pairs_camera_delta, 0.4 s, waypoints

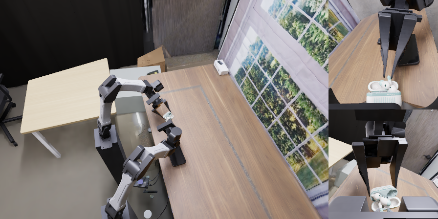R 35 79 1302, -24 -72 65, 87 -46 -19, 13. L 15 30 1343, 60 79 -11, -79 61 6, 57. Camera 1197, 0 -59 -80

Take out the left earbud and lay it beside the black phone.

R: position x=+0 y=-1 z=+4 rotation rx=-0.2 ry=+0.0 rz=+0.1 grip=+1 | L: position x=+0 y=+0 z=+0 rotation rx=+0.1 ry=+0.1 rz=-0.1 grip=-41
